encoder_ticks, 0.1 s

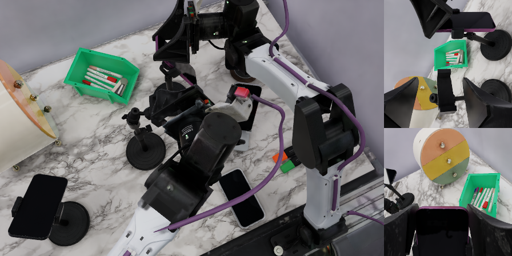R joints 2 124 98 29 -71 23, 527 -122 262, 31 95 2, 89 -28 -35, 71. L joints -61 113 107 -21 -42 38, 368 -95 292, 90 -26 -33, -42 -46 -78, 63. Camera 121 -16 853, 30 -15 -94, -41 -91 1
2068,3455,3165,2377,1246,2310,71,1352,3329,3269,1813,1573,2478,63

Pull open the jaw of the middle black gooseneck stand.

2068,3455,3165,2377,1246,2310,31,1366,3393,3329,1845,1590,2488,48
